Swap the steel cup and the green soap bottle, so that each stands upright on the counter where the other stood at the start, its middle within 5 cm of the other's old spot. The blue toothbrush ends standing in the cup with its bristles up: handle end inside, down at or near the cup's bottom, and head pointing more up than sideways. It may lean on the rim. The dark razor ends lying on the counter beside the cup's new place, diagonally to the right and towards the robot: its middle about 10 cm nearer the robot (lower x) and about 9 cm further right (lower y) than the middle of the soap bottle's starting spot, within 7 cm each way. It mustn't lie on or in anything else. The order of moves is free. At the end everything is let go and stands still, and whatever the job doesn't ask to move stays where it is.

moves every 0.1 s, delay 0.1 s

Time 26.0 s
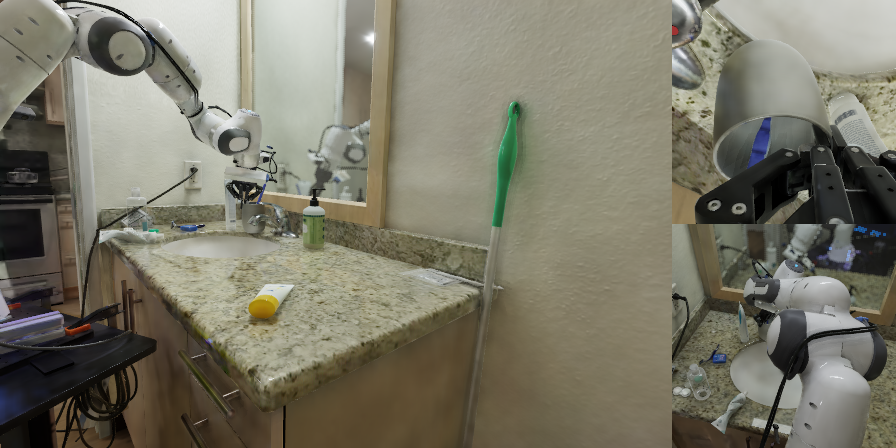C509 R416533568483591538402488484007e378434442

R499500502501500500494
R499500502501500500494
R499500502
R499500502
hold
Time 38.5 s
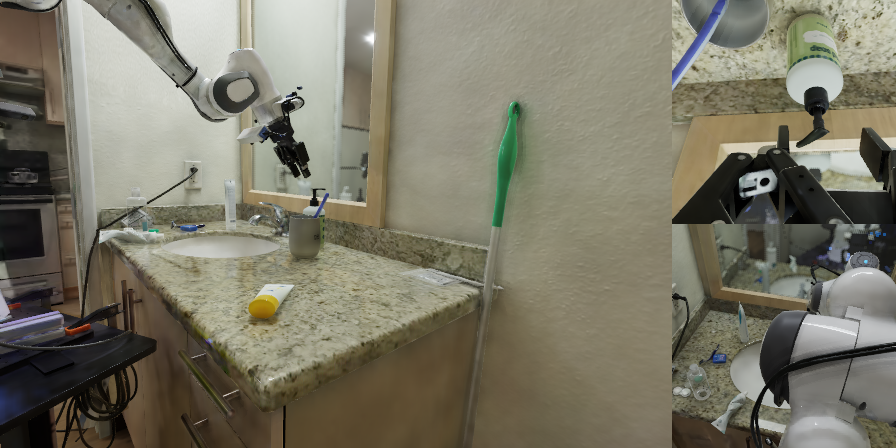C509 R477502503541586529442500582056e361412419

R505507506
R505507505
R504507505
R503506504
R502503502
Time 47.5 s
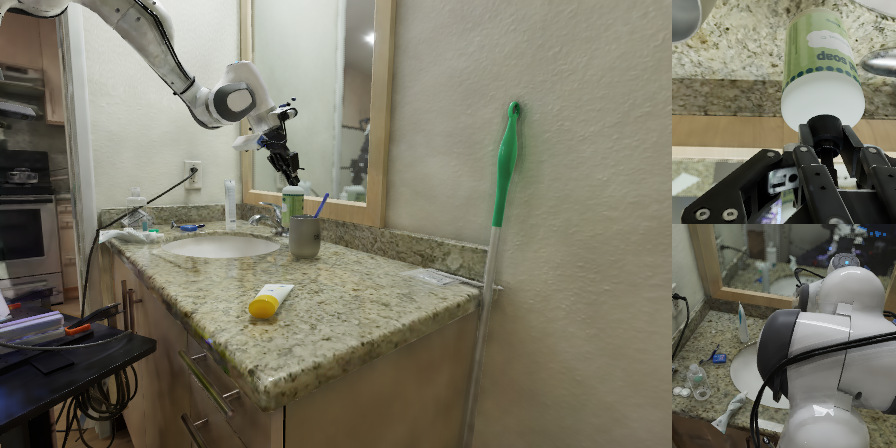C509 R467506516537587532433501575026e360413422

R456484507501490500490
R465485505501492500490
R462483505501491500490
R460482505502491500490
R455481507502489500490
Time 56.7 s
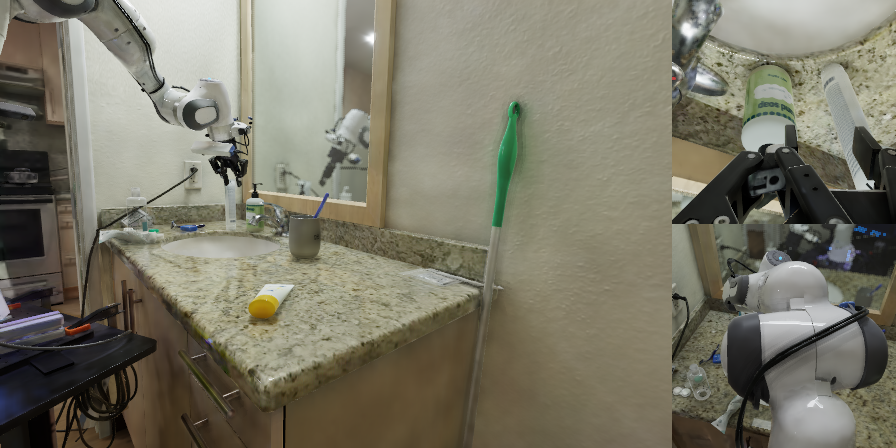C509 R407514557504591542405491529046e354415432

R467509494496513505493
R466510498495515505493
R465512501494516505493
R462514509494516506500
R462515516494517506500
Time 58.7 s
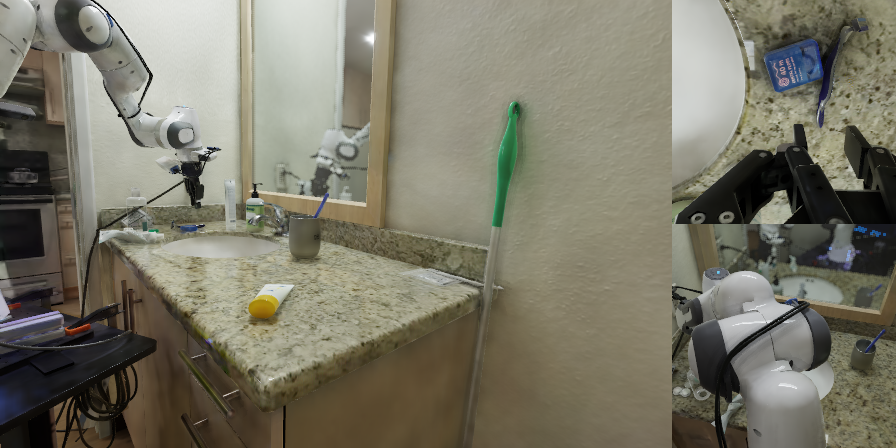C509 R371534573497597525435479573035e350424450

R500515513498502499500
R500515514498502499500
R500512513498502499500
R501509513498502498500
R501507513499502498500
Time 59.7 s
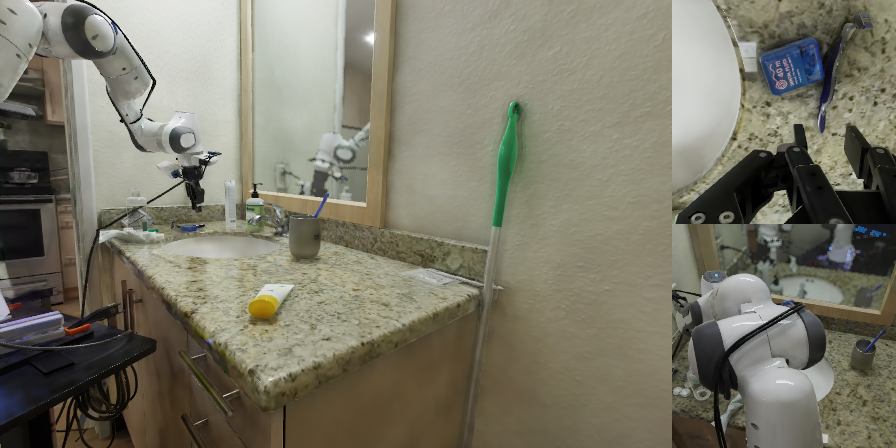C509 R370538575498597524436480574035e350427453

R501502504
hold
R501498499
R500498498
R499498497
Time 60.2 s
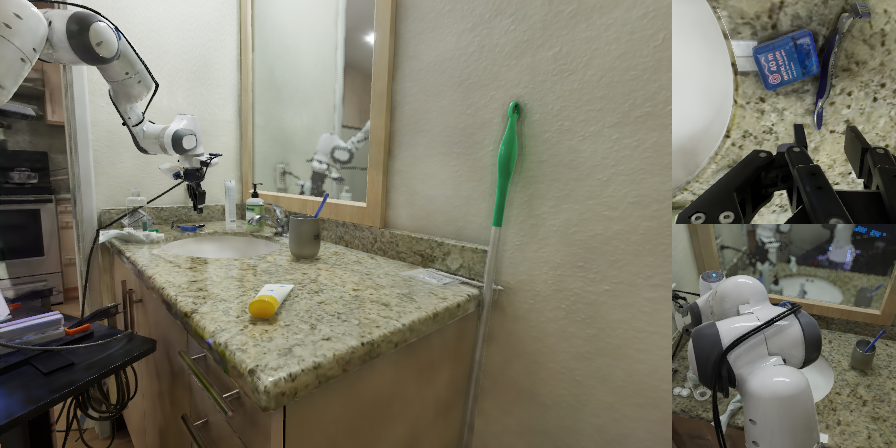C509 R371539577499597524436481574035e350429455

R499499497
R499499497
R499499497
R499499497
R499499497
R499499497
R499499497
R499499497
R499499497
R499498498
R499498498
R500498499
hold
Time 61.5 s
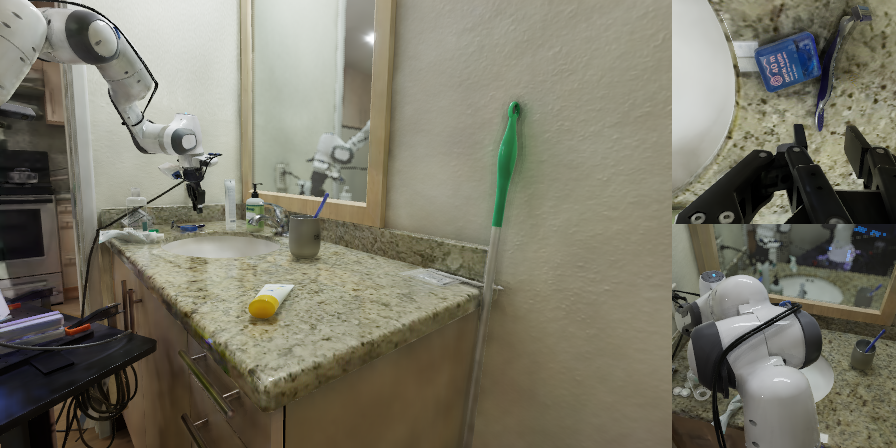C509 R371538576499597523436481574035e350428455

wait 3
R500503503
R499505505
R499507506
R498509508
R498511510
R497513511
R497514513
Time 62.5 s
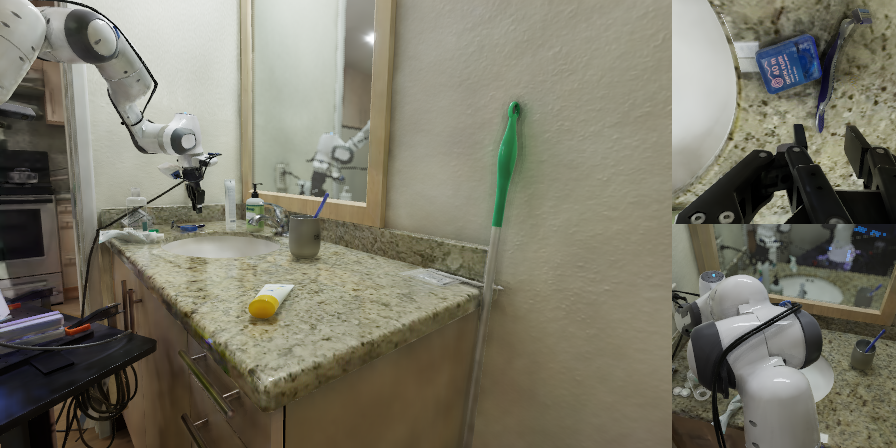C509 R370539576499597523436482574035e350428455

R498515515
R499514517
R499514519
R500514520
R500514520
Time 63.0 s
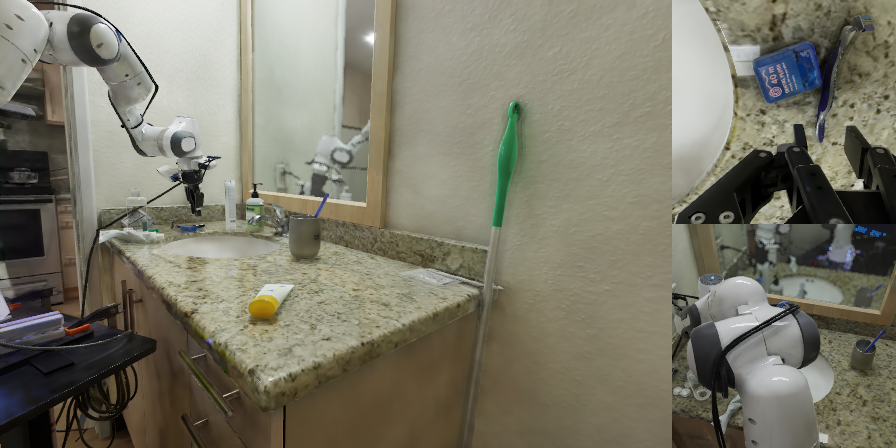C509 R369542576498598522436482574035e350430456

R500515520
R501515519
R501515519
R502515518
R502516517
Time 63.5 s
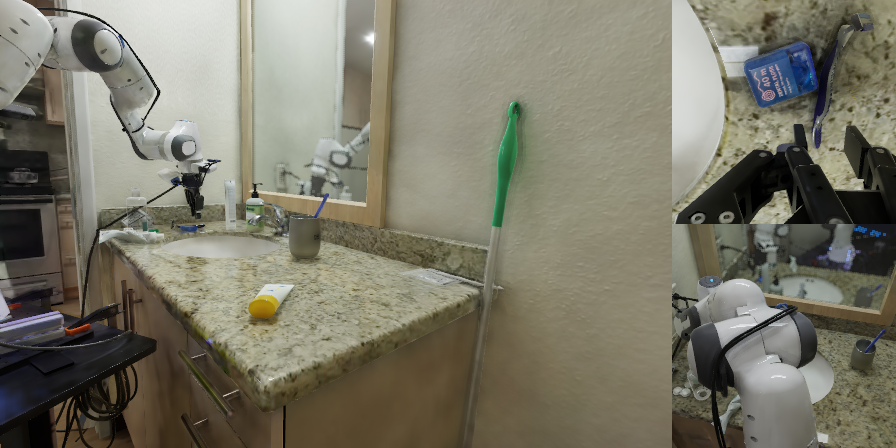C509 R368545578498598522436482574035e350432458

R502516516
R502516515
R503516515
R503516515
R503516514
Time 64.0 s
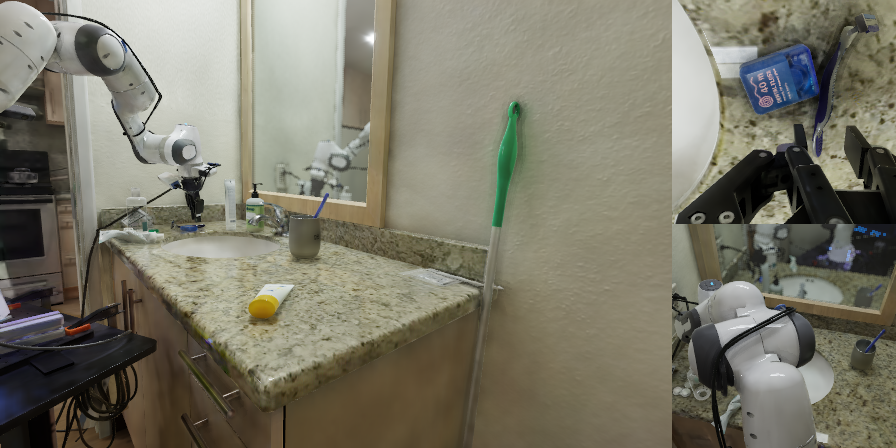C509 R368548579498598522436482574035e351433459

R503516514
R503516514
R503515514
R503514514
R504513514
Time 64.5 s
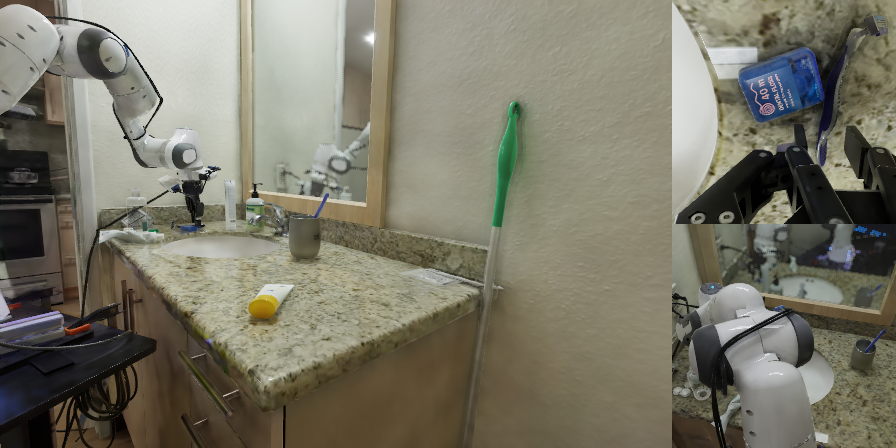C509 R368551579497598522436482574035e351435460

R504513514
R504513514
R503513514
R503513514
R503513513
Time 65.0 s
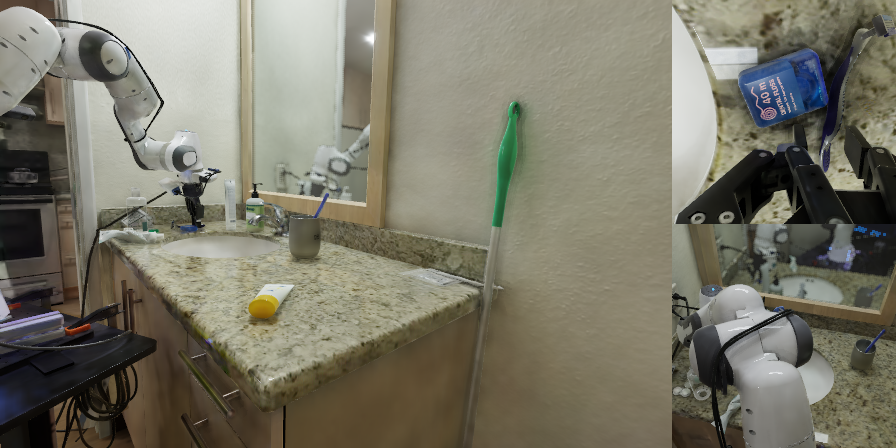C509 R368553579497598522436482574035e351436461

R503513513
R503513513
R503513513
R503514513
R503516513
R503518513
R503519513
R500500500500500500500
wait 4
R500499500
R500499500500500500466
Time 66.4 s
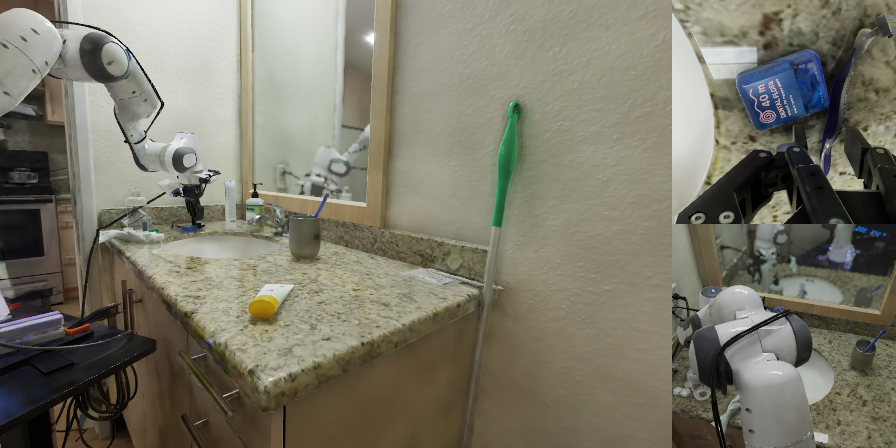C509 R368554579498597522436481574035e351436461

R500499500500500500466
R500500500500500500466
R500500500500500500480
R499501499500500500489
R499501500500500500489
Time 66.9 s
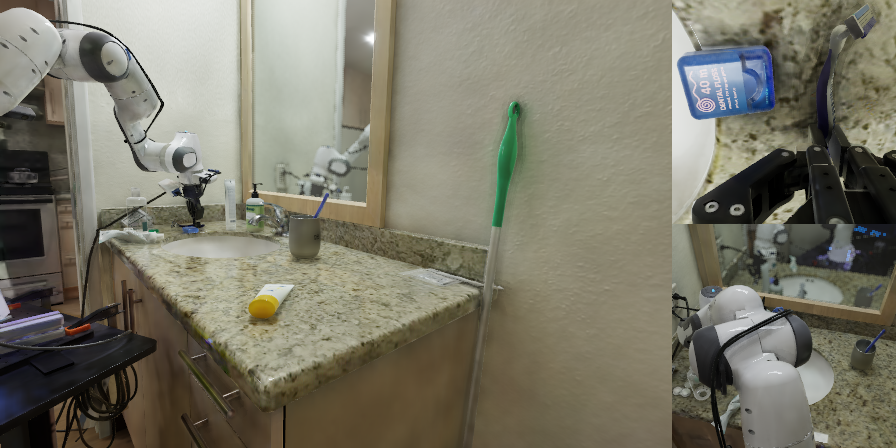C509 R368554579498597522436482574011e351436461

R499500500500500500489
hold
hold
hold
hold
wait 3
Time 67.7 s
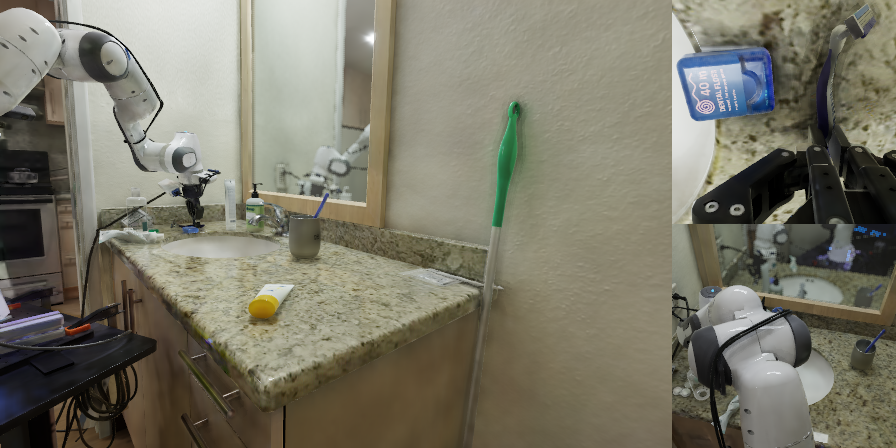C509 R368553579498597522436482575011e351435460

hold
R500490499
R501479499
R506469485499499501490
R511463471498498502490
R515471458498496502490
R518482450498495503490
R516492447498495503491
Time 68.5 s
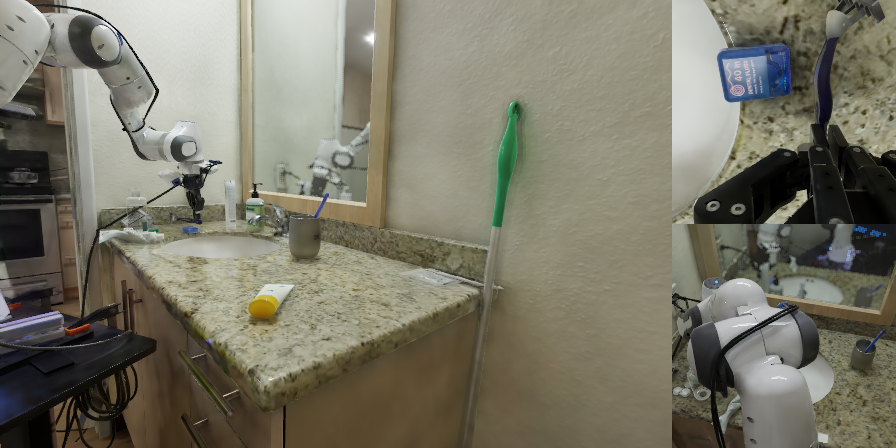C509 R372543571497598521435482574003e350428454

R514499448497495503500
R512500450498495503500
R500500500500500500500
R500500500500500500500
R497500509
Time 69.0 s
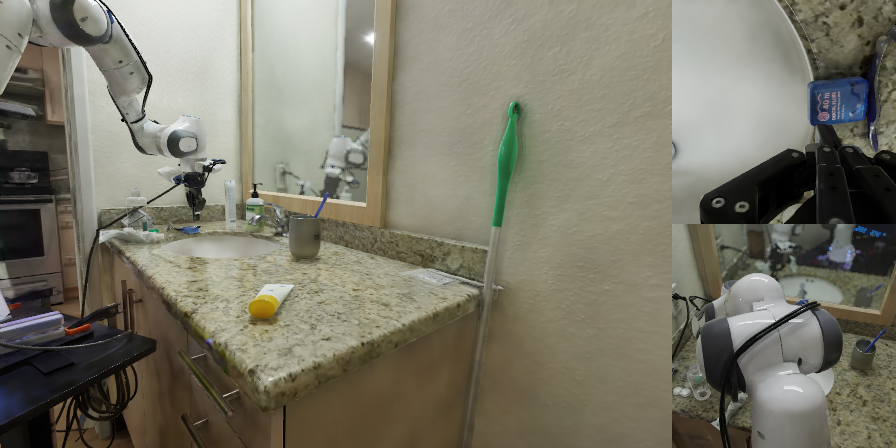C509 R376543557494598518434482573001e351422446

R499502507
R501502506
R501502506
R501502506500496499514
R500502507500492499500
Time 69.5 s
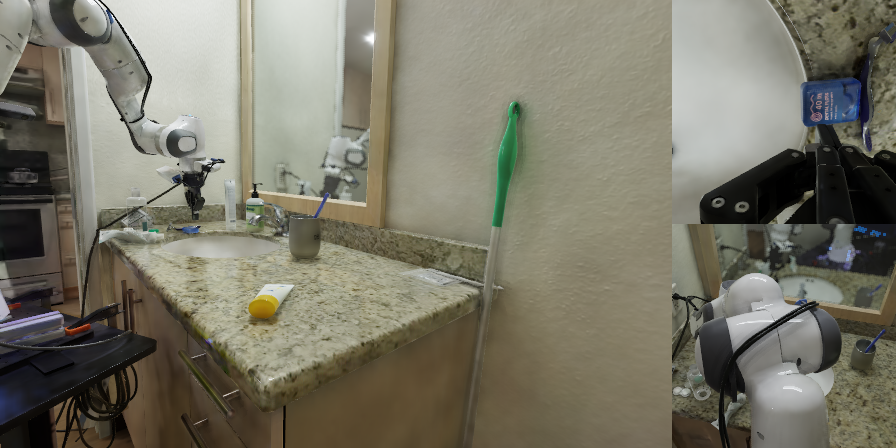C509 R375543558493598518434482573001e351422447

R499502507500485498509
R500503507499479497500
R501503507499475497500
R503503507499473496505
R504503509499472496511
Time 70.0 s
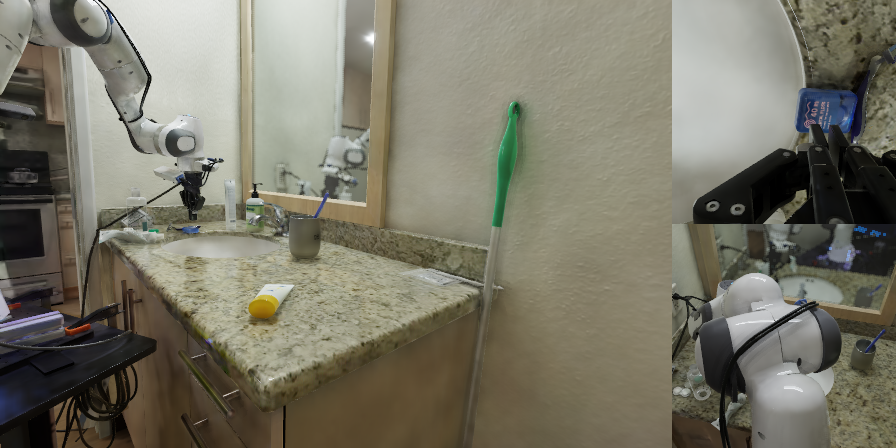C509 R373543557492598516419485556010e351422447

R504504510498472496511
R504504511498471496512
R504505511499471497507
R504505511499471497512
R504505511499472497506
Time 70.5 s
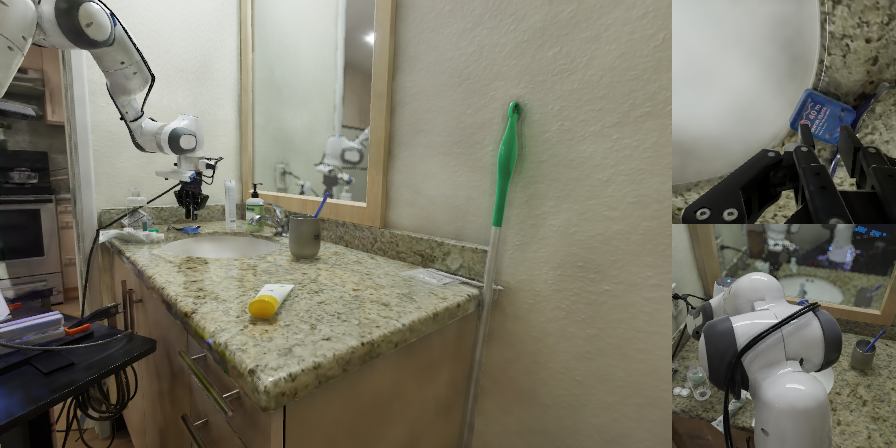C509 R372543557492599511404490525027e353423447

R504504511499472496511
R504504511499472496506
R504503511499472497510
R504504511499471497506
R505504511499471497511
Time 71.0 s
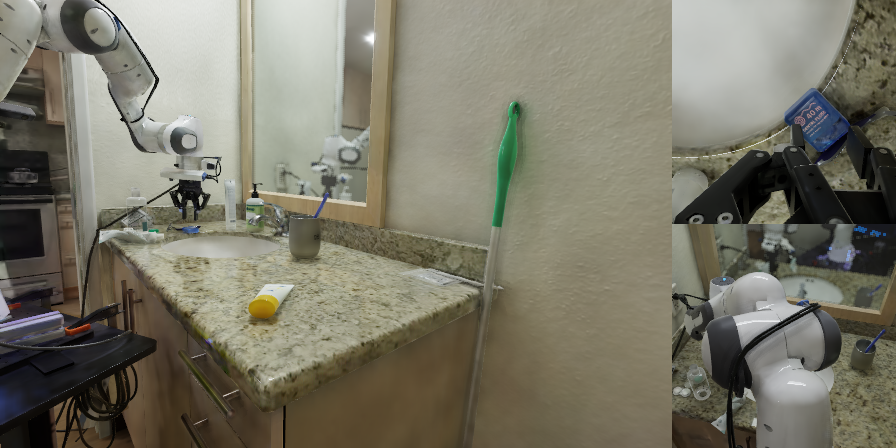C509 R371544558493600507401494492042e354425449

R505504511499472497507
R505504511499472497511
R504503511499472497506
R504503511499472497512
R504503511499472497506
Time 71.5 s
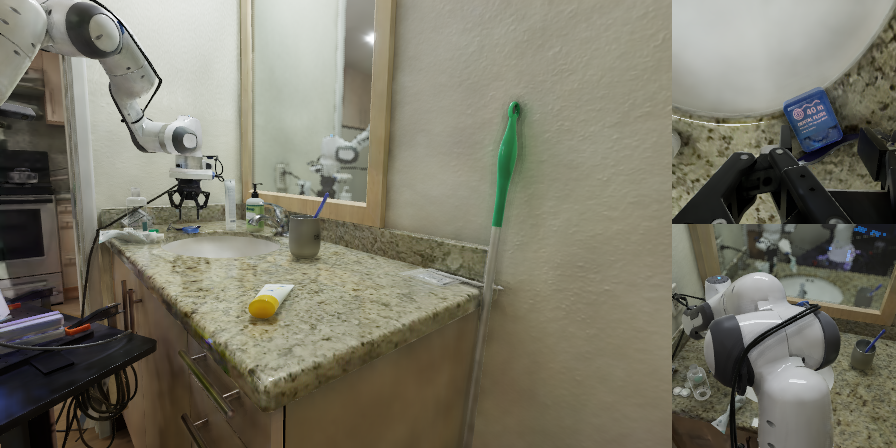C509 R370544558496600503409497458054e355426450

R505503511499472497512
R505503510499472497506
R505504510499475497510
R505505510499477497505
R506509510500482498506
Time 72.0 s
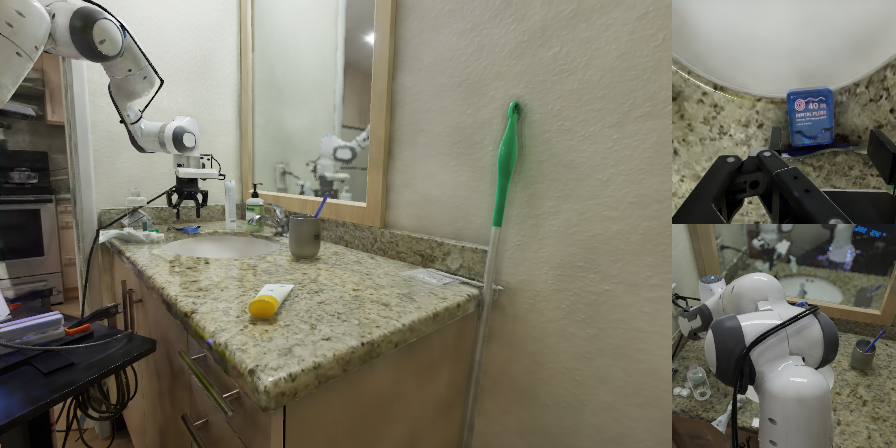C509 R369544558499600500427500432069e356427451

R506512510500486499500
R507517510500491499500
R507520511501494499500
R507516512501496500500
R507516514502497500500
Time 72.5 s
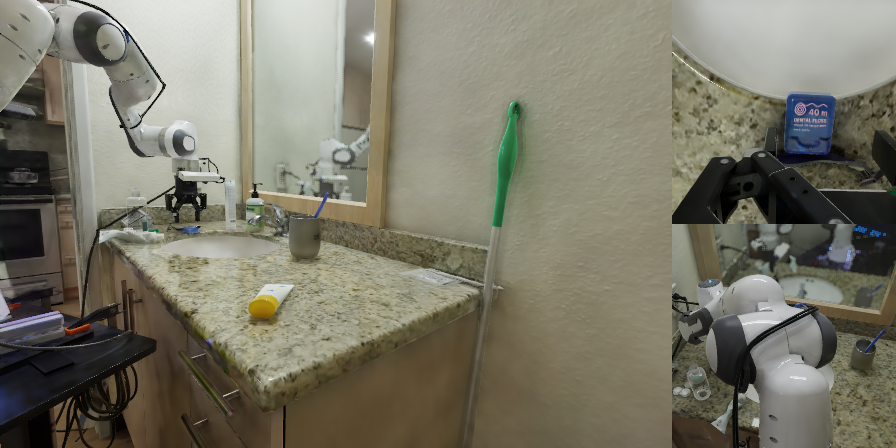C509 R369549557500600498434499425072e356429452

R507514514502497500500
R507514514502498500500
R508511514502498499500
R508511514503498499500
R508512514503498499500
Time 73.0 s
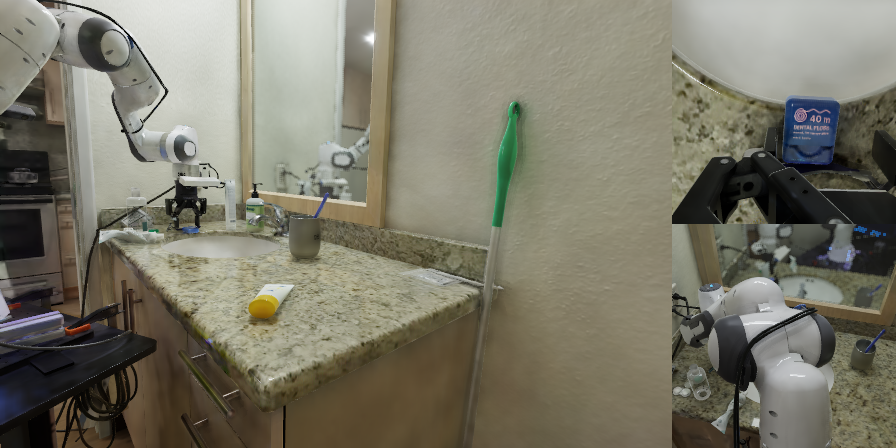C509 R368552558499600498435498424072e358430454

R508513513503498499500
R508513512
R508511512
R508508512
R508505512
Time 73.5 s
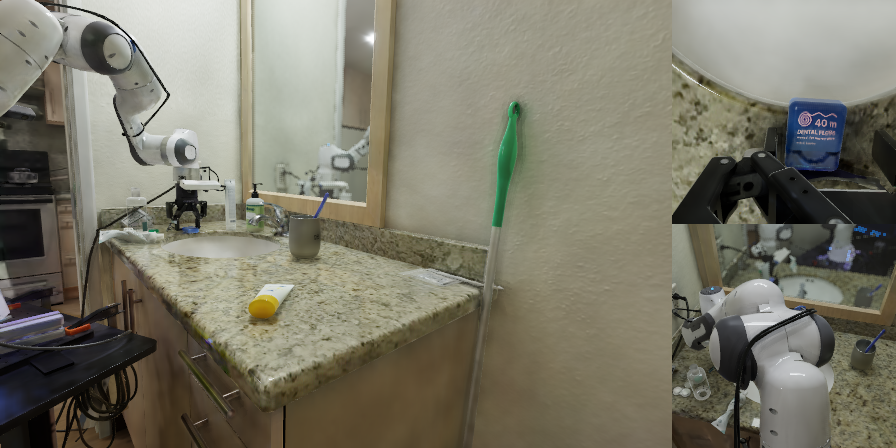C509 R368555558499600499435498424072e358432454

R508504512
R508504512
R508504512
R507504510
R505504507
